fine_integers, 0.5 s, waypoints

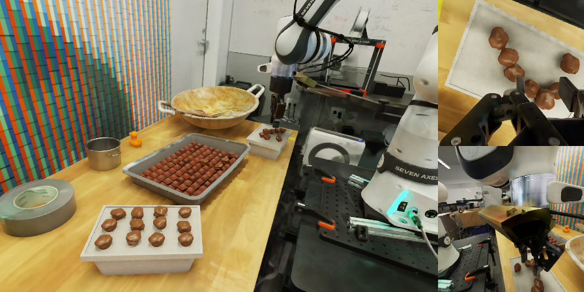R 375 -197 115, -4 0 -100, -42 91 2, 40. Camera 213 680 414, 35 -83 -43, -90 -43 9
37475,-19682,11534,6625,-30280,-134,3979

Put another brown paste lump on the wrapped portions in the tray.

35529,-25056,10669,7432,-30468,-66,3931
